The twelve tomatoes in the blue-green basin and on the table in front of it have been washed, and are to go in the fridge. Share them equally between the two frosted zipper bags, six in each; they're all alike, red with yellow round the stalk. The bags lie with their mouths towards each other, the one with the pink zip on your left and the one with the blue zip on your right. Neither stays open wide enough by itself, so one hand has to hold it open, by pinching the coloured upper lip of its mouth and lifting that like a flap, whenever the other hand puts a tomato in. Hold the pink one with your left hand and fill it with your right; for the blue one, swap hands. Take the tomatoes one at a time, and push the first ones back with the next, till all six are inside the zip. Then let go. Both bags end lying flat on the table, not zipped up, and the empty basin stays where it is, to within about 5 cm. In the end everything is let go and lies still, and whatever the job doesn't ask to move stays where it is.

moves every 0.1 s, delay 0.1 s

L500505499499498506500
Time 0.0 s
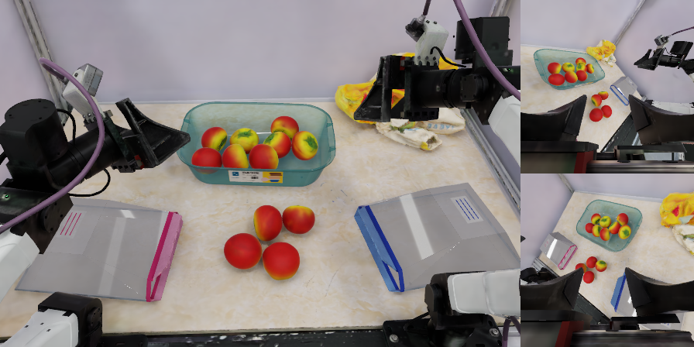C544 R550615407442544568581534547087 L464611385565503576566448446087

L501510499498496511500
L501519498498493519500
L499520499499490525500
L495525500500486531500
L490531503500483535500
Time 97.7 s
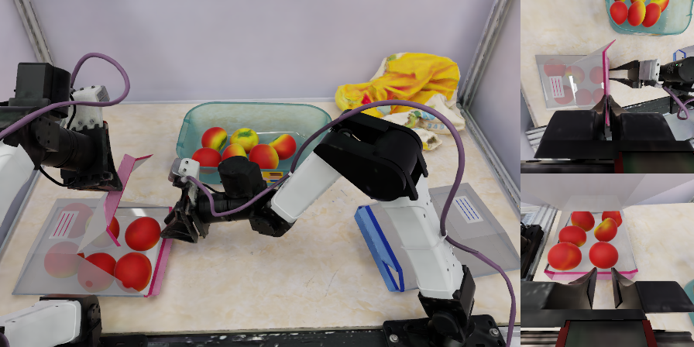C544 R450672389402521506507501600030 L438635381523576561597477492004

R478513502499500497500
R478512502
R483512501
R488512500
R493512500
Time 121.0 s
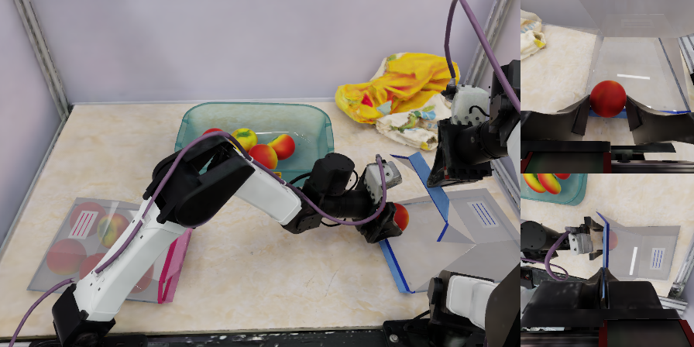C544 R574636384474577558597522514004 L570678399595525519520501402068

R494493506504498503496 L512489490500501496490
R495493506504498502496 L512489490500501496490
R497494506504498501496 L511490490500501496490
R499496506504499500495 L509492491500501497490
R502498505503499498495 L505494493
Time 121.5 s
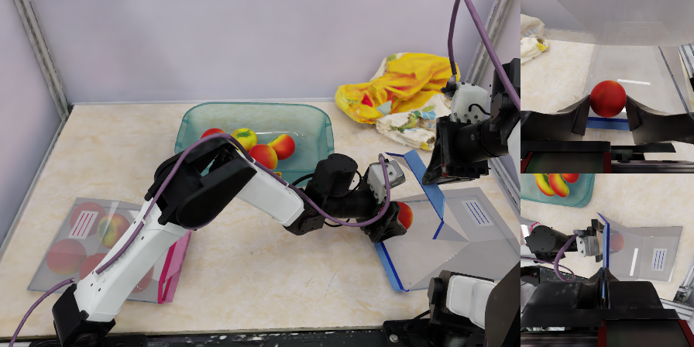C544 R572635385470576558595526515005 L572677398595524521521501402068

R503499505503500497495 L503495497
R504500505502500497495 L501496500
R504500505502500497495 L501496500
R505500504502501497495 L500497500
R505500504502501497495 L500497500
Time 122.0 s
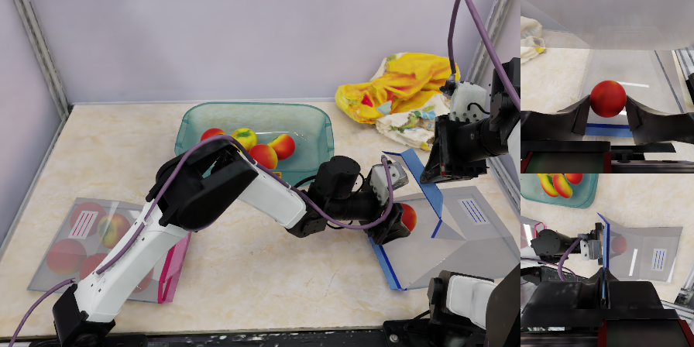C544 R571635385468575558595528517005 L573676397595523520521500402068

R505500504502501497495 L500497500
R505500504502501497495 L500497500
R505501503501501497495 L500497500
R505501502 L500498500
R505502501
R505502501
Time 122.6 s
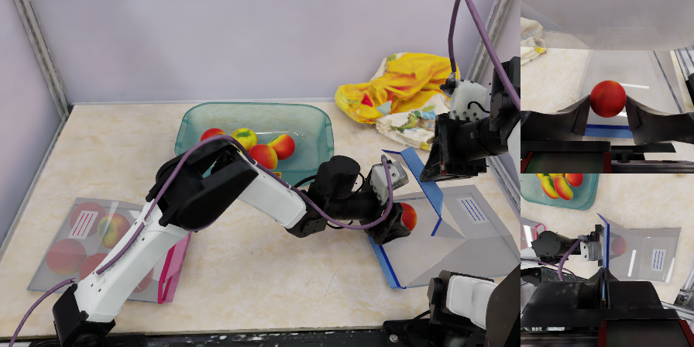C544 R571634386468574559595527517005 L573676397595522520521501402068

R504502501
R504502501
R504502500
R504502500
R504502500
R504502500 L500499501500500500519
R503502499 L499499501500500500519
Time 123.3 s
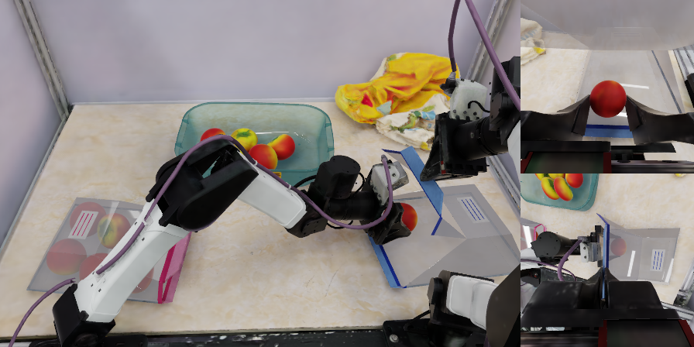C544 R571634386468574560595527517004 L574676396596522520520500402068

R503502499 L499499501500500500518
R501504495 L500496503
R500505493496500500496 L501495504
R500505493496500500496 L501494504
R500505493496500500496 L501495504
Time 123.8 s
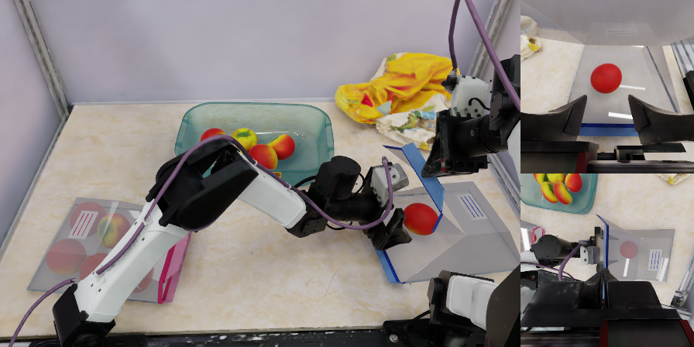C544 R572633388470572562595525518004 L573677395595524518519499402086

R500505494496500500496 L494492503
R500505494497500500496 L488489501
R500504494497501501496 L477478498502499499500
R500504494497501501496 L469463497502499500500
R499504495497501501496 L465435500503499500500
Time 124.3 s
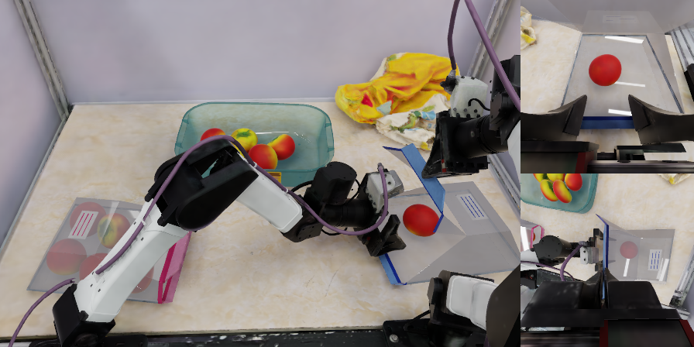C544 R572634387470573562595524519004 L569680393595527518519499402086

R498503496497501501496 L463420503504499502500
R498503496497501501496 L455425511504500505500
R499503496497501501496 L445442516503501509500
R499503496498501501496 L436469524501501515500
R499503497 L430489528499501519500
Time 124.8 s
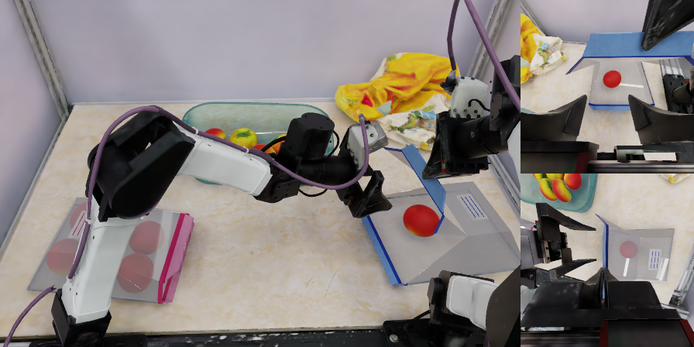C544 R572634387470573561595524519004 L558652396595524521521503402086

R499503497 L429499529498502521500
R499503497497501501497 L431498528499503521500
R499503497498501501497 L435490529500505520500
R499503497 L437482531502505518500
R499502497 L437481530502506518500
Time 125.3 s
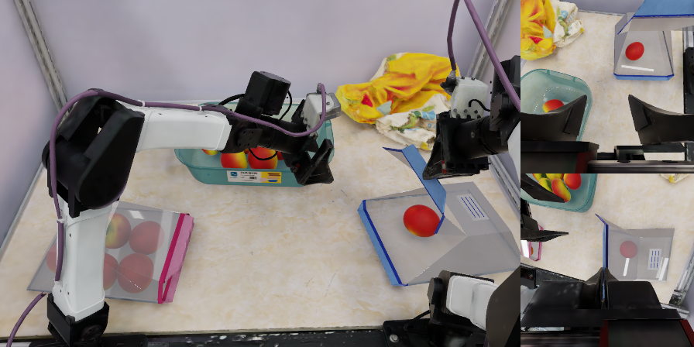C544 R572634387470573561595523518003 L531650414585547524524506403086

R499502498 L435485529501506519500
R499502499 L434490527500506520500
L435498527498506521500
L435511526496506522500
L434520525494506523500
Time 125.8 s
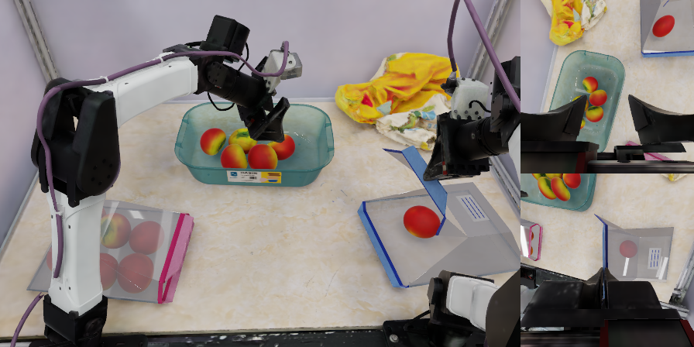C544 R572634386471573561596523518003 L507639432575560528522517404086

L433523524493506523500
L433520525494505522500
L433524525495505521500
L434529523495504521500
L440537518495504520500
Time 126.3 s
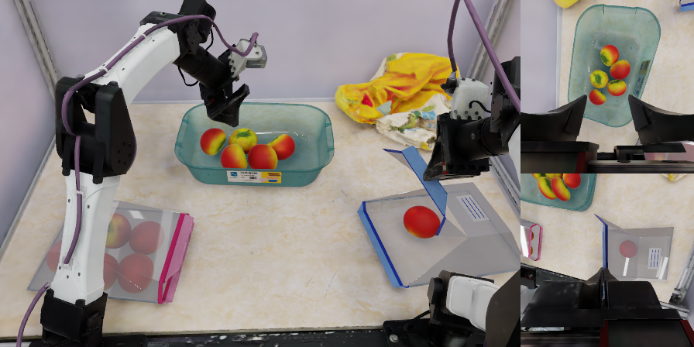C544 R572634386471573561596523518003 L484643448561575527517521404086

L446541515495504519500
L456540509495504517500
L463535509496503516500
L470528506497503514500
L474522505498502512500
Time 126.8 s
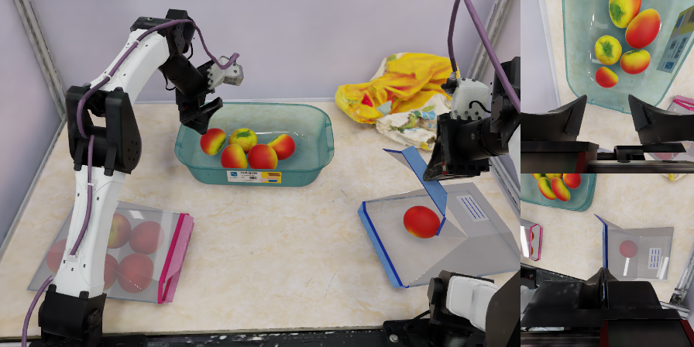C544 R572634386471573561596523518003 L467656457546585524512521403086

L481515499497502509500
L486509497497501506500
L490504495497501504500
L492503494497501503500
L493504493497501502500
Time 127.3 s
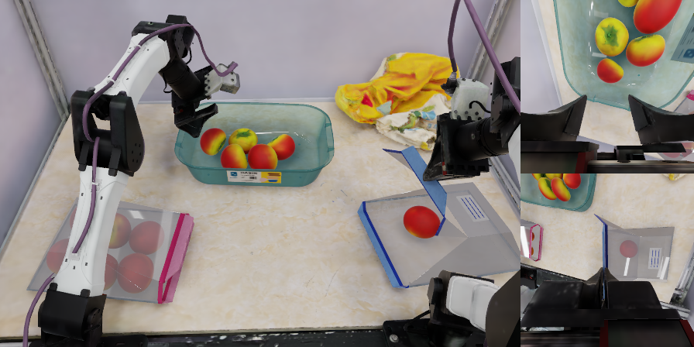C544 R572634386471573561596524517004 L463660459540588524510522403086

L493504493497501502500
L494504494497501502500
L495504494497500502500
L497503495
L499502497
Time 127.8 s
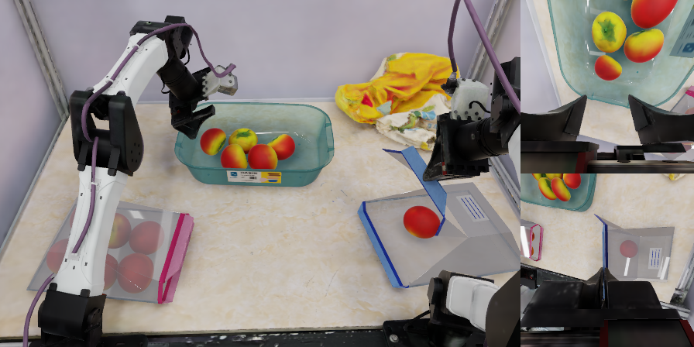C544 R572634386471573561596524517004 L461660458539590522508521402086

L500502499
hold
hold
hold
hold
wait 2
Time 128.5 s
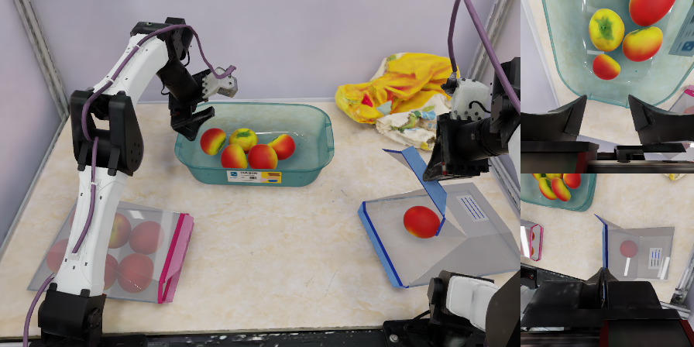C544 R572634386471573561596524517004 L461661457538590521508519402086

hold
L505507503
L508514505
L513524509
L517528512
L519532513
L521535511
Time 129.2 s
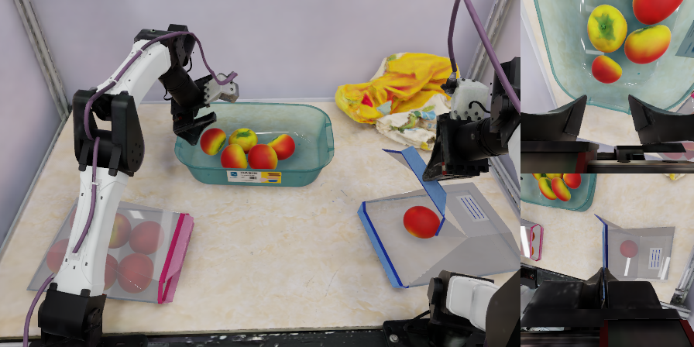C544 R572634386470573561595524517004 L462667459538590521508519402086

L519531510
L518526511
L515522510501497499500
L514520509501497499500
L512516507
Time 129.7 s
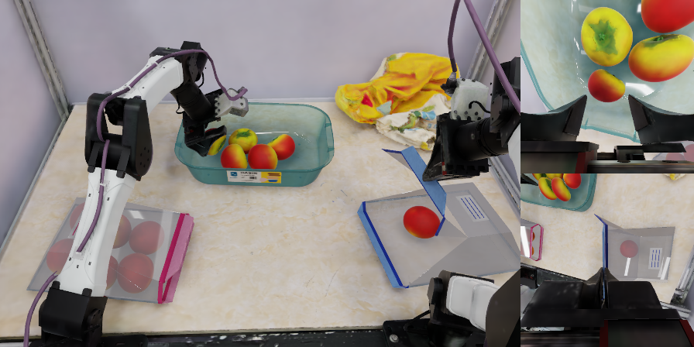C544 R572634386470573561595524517004 L466678461538591520507519402086

L511511507
L509506505
L508504504
L507503504
L507503502
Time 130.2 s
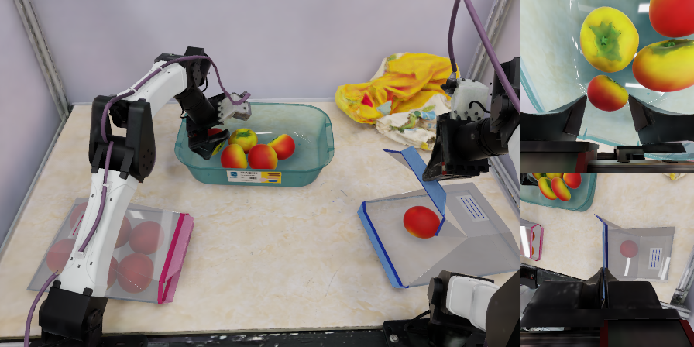C544 R572634386470573561595524517004 L468681462537590521508519402086

L507503502
L507503502
L507503501
L505502501
L502499502501500500460
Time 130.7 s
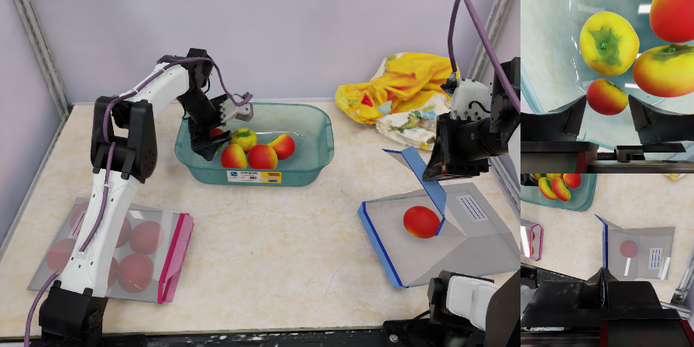C544 R572634386470573561595524517004 L469682462538590521509519402086

L500496503501500500460
L499496503501500500460
L499496502501500500460
L498497500500500500460
L498497499500500500460
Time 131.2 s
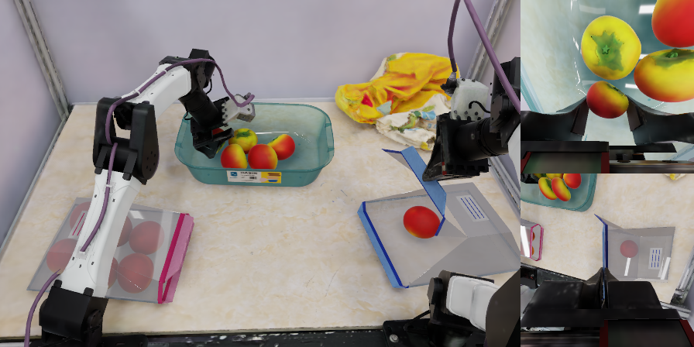C544 R572634386470573561595524517004 L470682463538590521509519402069

L498497499
L499497499
L500497499
L500497499
L500497499
L500497499
L500497499
L500497500
L500497500
L500497500
L500497500
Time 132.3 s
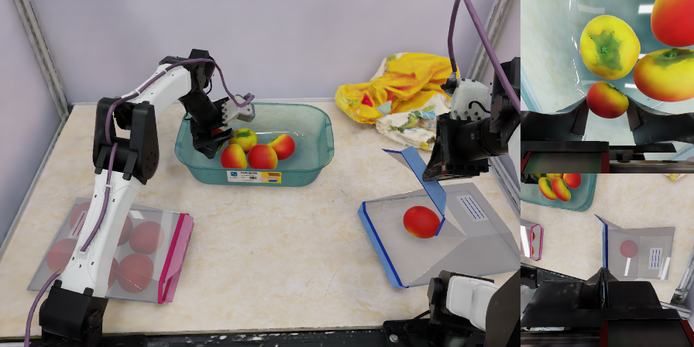C544 R572634386470573561595524517004 L470682463537590521509519402069

L500497501
L500497501
L500497500
L500497500
L501497500
L500497501
L500497501
L500497501
L501498500
L501497500
L500497501
L500498501
L500498501
L501498500
L500491499
L500484498
L500470493
L502456490502501500490
L505442482503502499490
L509432475504502498490
L514430468504503495490
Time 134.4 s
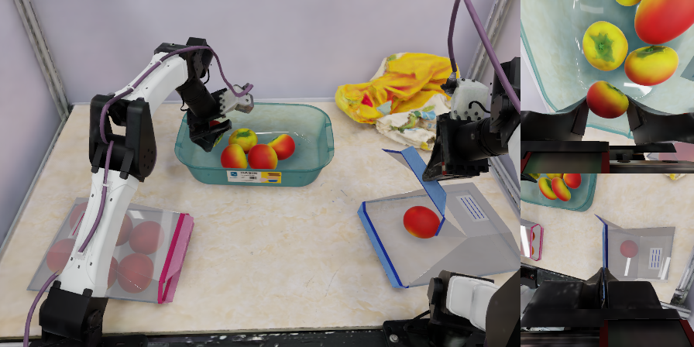C544 R572634386470573561595524517004 L469671459537590521509519402069

L517435462502503493490
L523450455499503491490
L529462452496503489490
L537476447495504487490
L546480447496504484490
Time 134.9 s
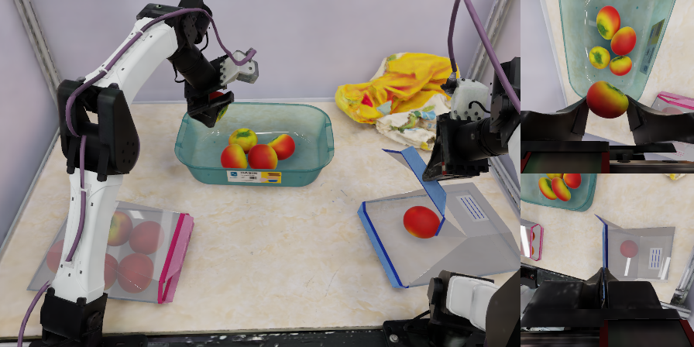C544 R572634386470573561595524517004 L475643445545586525506525403069

L552487447497504481490
L557487452499503479490
L560491456500503477490
L563495458500502476490
L564499459499502475490
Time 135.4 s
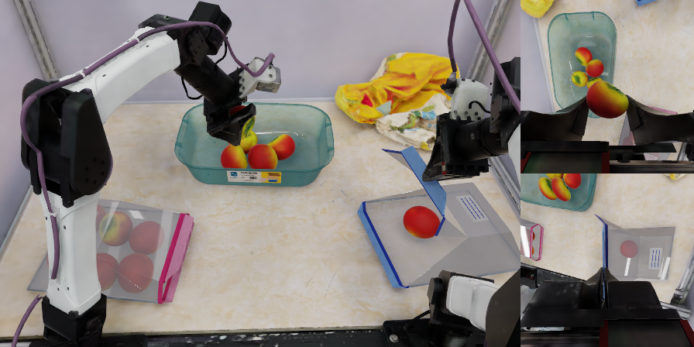C544 R572634386470573561595524517004 L492637421559578519503521402069

L565500459499502475490
L567501461498501474490
L568501462498501473490
L570503464498500473490
L571504465498500473490
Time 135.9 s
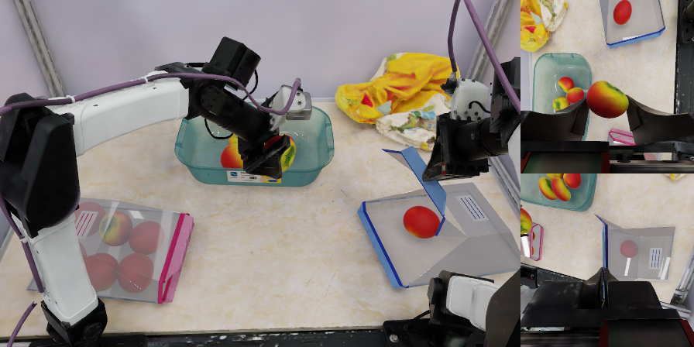C544 R572634386470573561595524517004 L512640400575564514504517402069

L572507468498499473490
L572509472498497473490
L571514479498495474490
L572521484497494475490
L569533492496493478490
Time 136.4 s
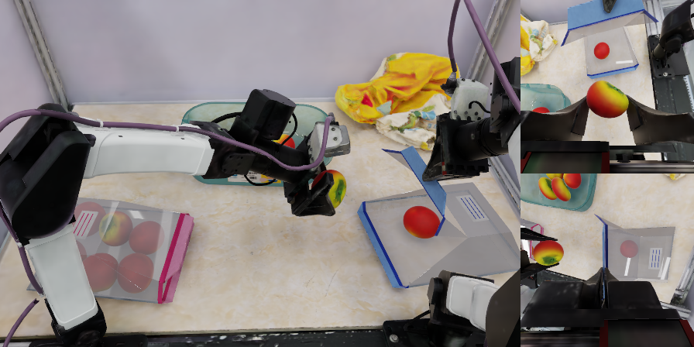C544 R572634386470573561595524517004 L535646383589544510504513401069

L564540496496493480490
L561533501497492481490
L559523504499492481490
L556515505500492482490
L557506506501493483490
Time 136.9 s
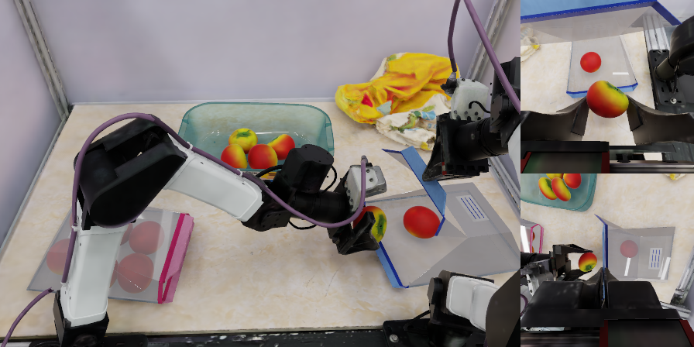C544 R572634386470573561595524517004 L555664379593534511510505401069

L552503506501493484490
L546506505500493486490
L539510505499494489490
L534513505498494491490
L529511507499494492490
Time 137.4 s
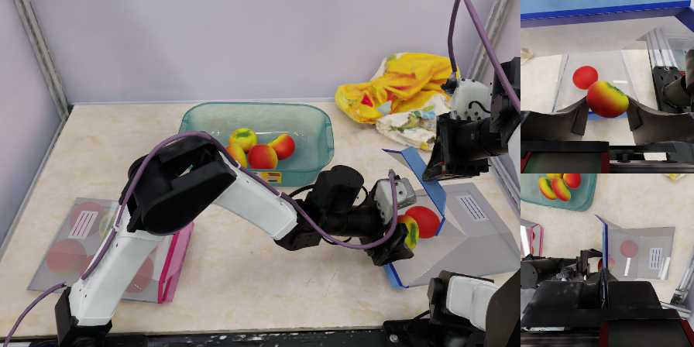C544 R572634386470573561595524518004 L570669378595526515514504401069

L526507507499495492490
L519512505499496494490
L513517503499496496490
L508517502499497496490
L507513502499497496490
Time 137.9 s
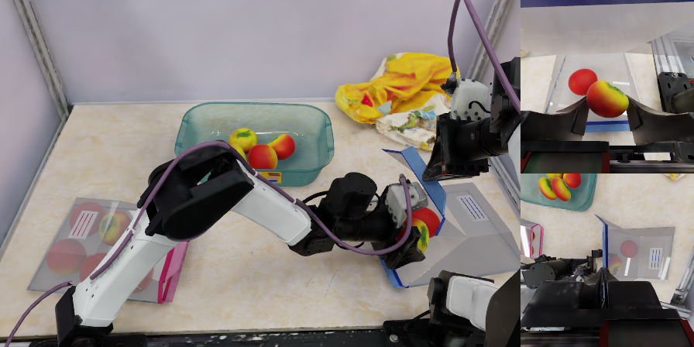C544 R572634386470573561595524518004 L575673379595526517518502402069

L508508502500498495490
L508505502500498495490
L508504502500498495490
L508505502500498495490
L507503502501498495490
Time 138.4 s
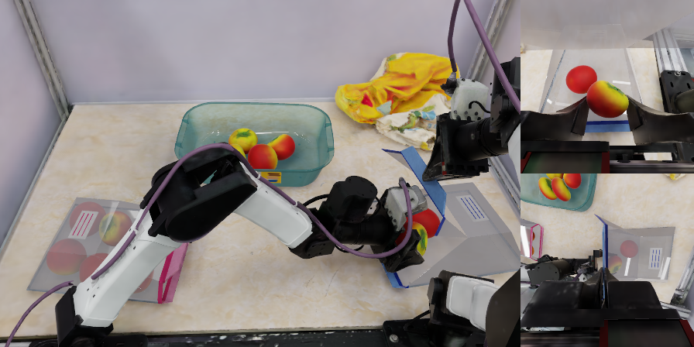C544 R572634386470573561595524518004 L575675379595527518518501402069

L506499501501499495490
L505492502502499495490
L504489502501500495490
L503491502501500497490
L501496501
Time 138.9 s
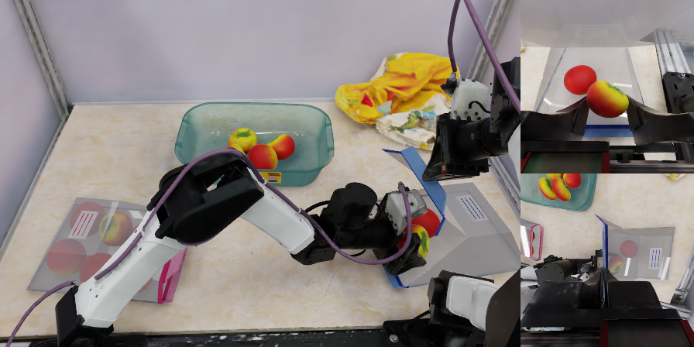C544 R572634386470573561595524518004 L577677380595524519520500402069

hold
L499502500
L499502500
L499502500
L499502500
L499502500
L499502500
L499502500
L499502500
L498502500
L499502500
L499502500
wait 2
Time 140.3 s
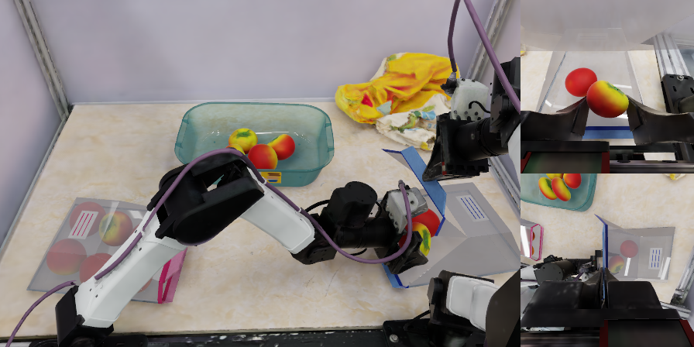C544 R572634386470573561595524518004 L578676380596522520520501402069

hold
hold
hold
L499499500500500500518
L500499500500500500518
L500499500500500500517
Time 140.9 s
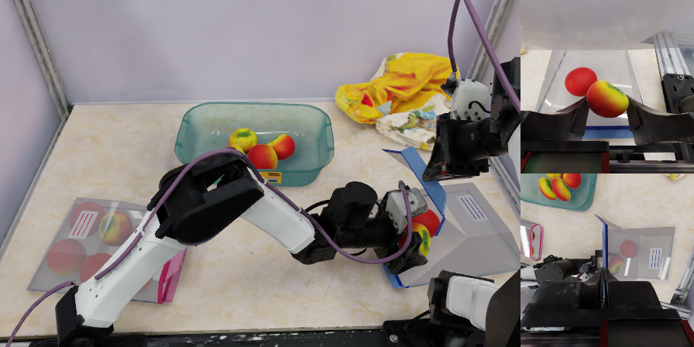C544 R572634386470573561595524518004 L577676380595523519520500402077

hold
hold
hold
hold
L493497499
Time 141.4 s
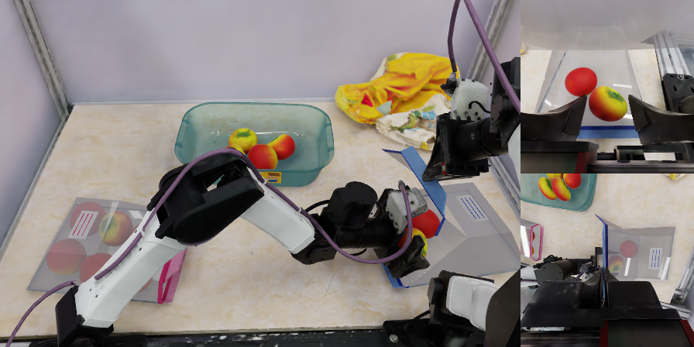C544 R572634386470573561595524518004 L577676380595523519520500402086

L486494498
L474485495500499501500
L463476493499499502500
L454460500498497502500
L448453508496496504500
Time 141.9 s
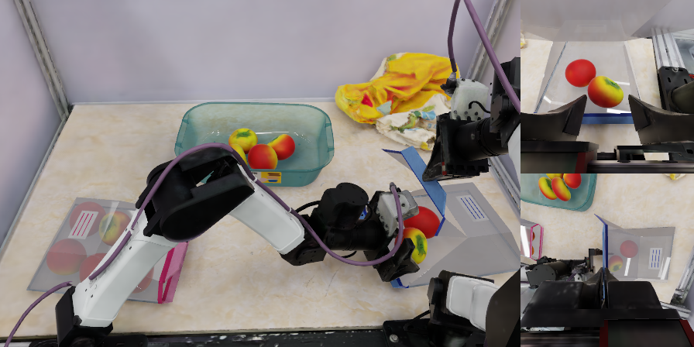C544 R572634386470573561595524518004 L571674377595525519520500402086

L440462522494494508500
L435476531491494512500
L433494533488494517500
L431507531485494520500
L431512528484495522500
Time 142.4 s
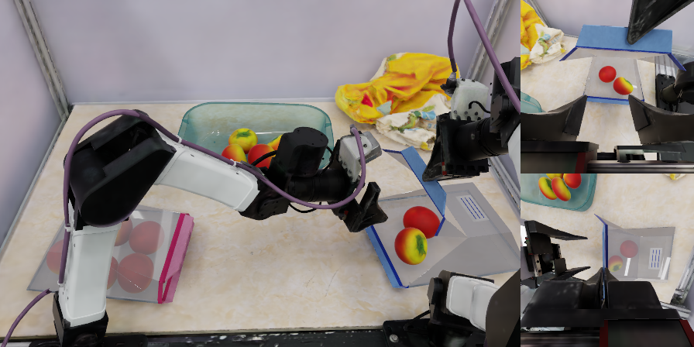C544 R572634386470573561595524518004 L551651390592527529530498405086

L432511526483496523500
L433506527482496522500
L436499529483496521500
L436496528484496521500
L435498525483496521500
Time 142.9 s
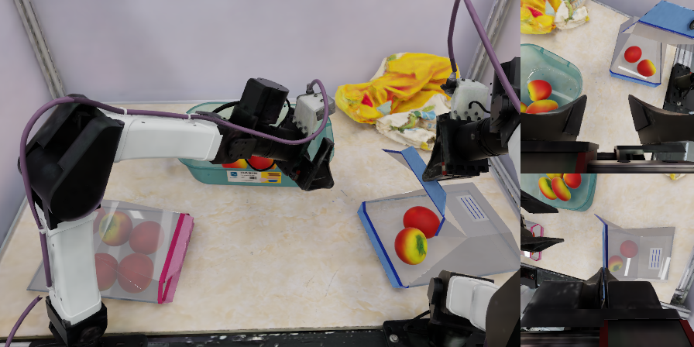C544 R572634386470573561595524518004 L529649405582547533542491410086

L433501523482496521500
L433507522481496522500
L433518523479496522500
L433528522477496523500
L433538519476497522500
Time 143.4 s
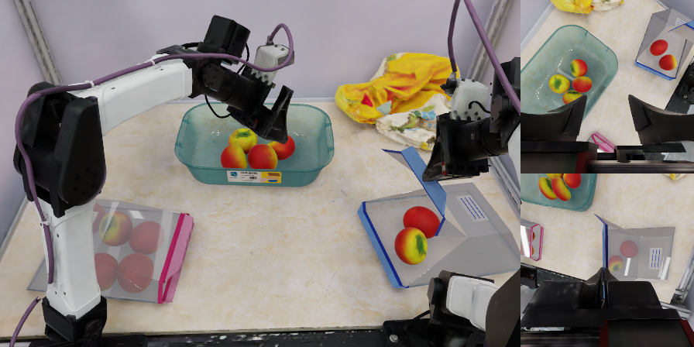C544 R572634386470573561595524518004 L507637423568563538555490417086

L434541518477497521500
L442546513478497519500
L449550509479497518500
L458551504481498516500
L463549501482498515500
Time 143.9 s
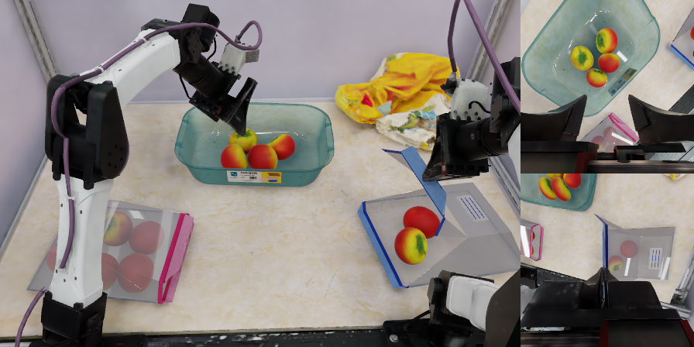C544 R572634386470573561595524518004 L483647439549582530566487426086

L469542499485498513500
L473535499487497512500
L480526494489499509500
L487519491491500507500
L490515489492501505500
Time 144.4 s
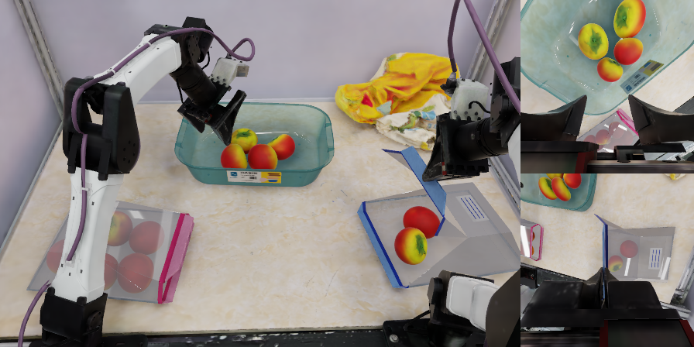C544 R572634386470573561595524518004 L475657442539589523571487430086

L492513489492501504500
L493513490493501503500
L493514490493501503500
L494515490493500503500
L495513492494500502500
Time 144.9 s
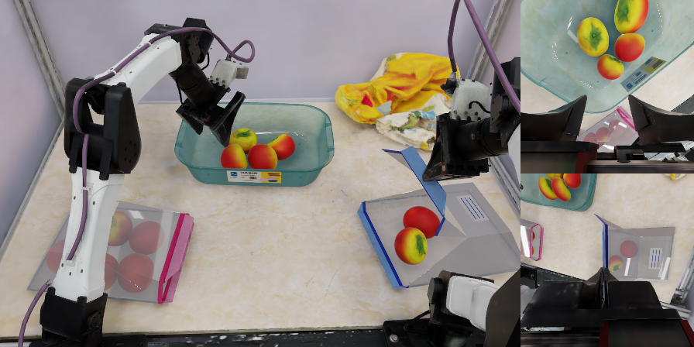C544 R572634386470573561595524518004 L474658442537590521570487430086

L496509494496500502500
L498504497
L499502498
hold
hold
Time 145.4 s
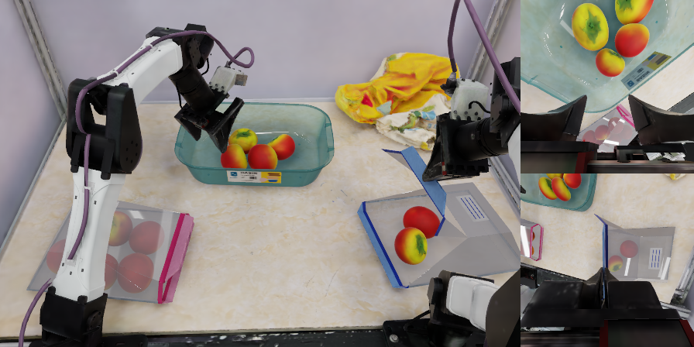C544 R572634386470573561595524518004 L473660440536592517571485431086

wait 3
L501499501
L501498502
L501498502
L501498502
L506506504500500499500
L512515506
L518526508499500498500
L523535509
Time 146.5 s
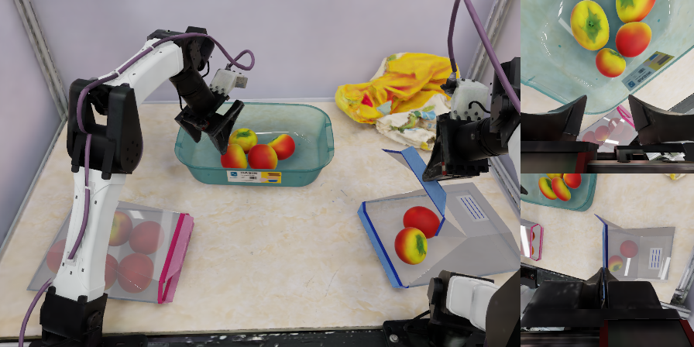C544 R572634386470573561595524518004 L473663440535592516571485431086

L525536508
L525533506
L523528505
L520524506
L517521505
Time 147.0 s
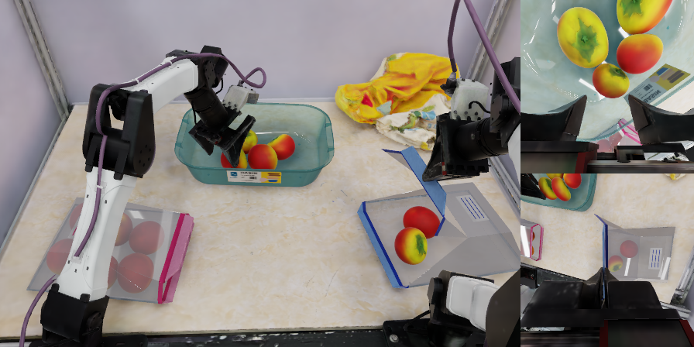C544 R572634386470573561595524518004 L479675443536592515570484430086

L515519504
L513516503
L511512502
L509508501
L507505501
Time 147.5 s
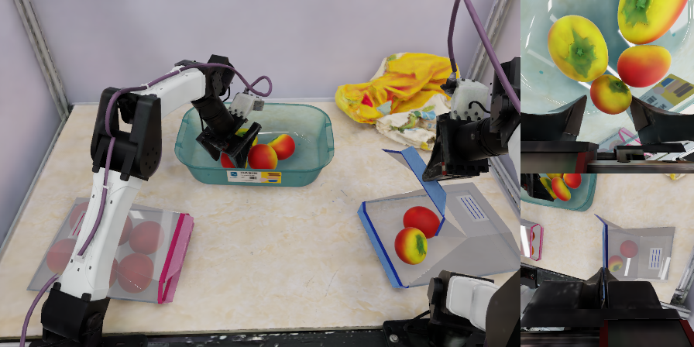C544 R572634386470573561595524518004 L482681444536592515570484430086

L506503500
L506503500
L506503500
L506503500
L506503499
L504501500
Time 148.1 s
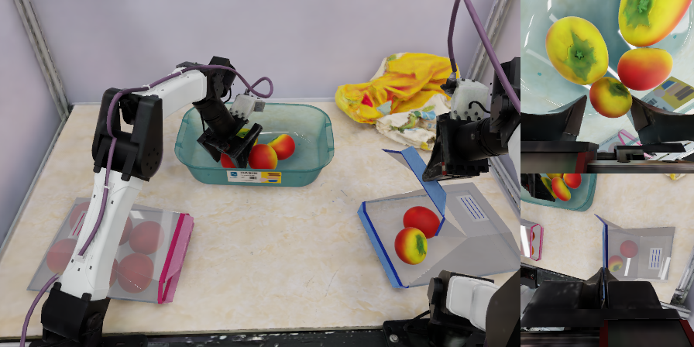C544 R572634386470573561595524518004 L483682444536592515570484431086

L503499501500500500460
L501498501500500500460
L500498502500500500460
L499497501500500500460
L499497500500500500460
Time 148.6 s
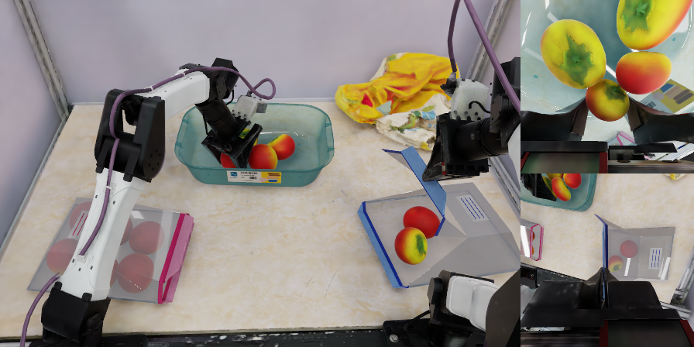C544 R572634386470573561595524518004 L484682444536592515571483431070

L499497500500500500460
L499497500
L499498500
L499498500
hold
hold
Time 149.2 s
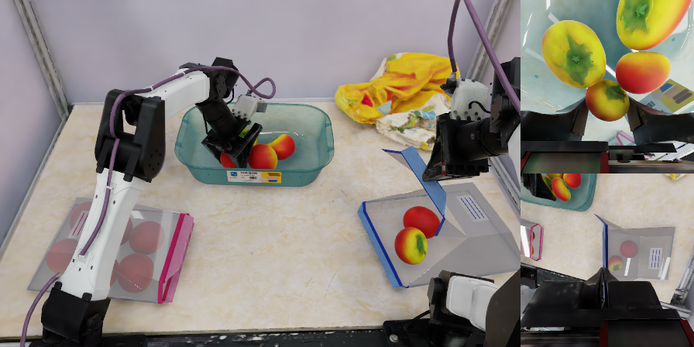C544 R572634386470573561595524518004 L484682444536592515571483431070

L500491500500501499490
L500484500501501498490
L502470499503503496490
L503459498504504494490
L507439495506505491490
L512419495509507488490
